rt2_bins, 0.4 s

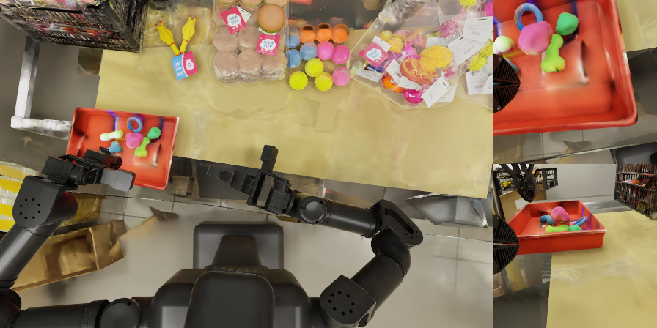R 342 75 110, 29 83 -47, -16 -44 -88, 0. L 366 367 109, 16 -5 -99, -94 30 -16, 0. Camera 306 -22 1044, 6 -1 -100, 1 -100 1

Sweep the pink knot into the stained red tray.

0 128 128 128 128 128 128 255 170 109 128 132 140 111 255
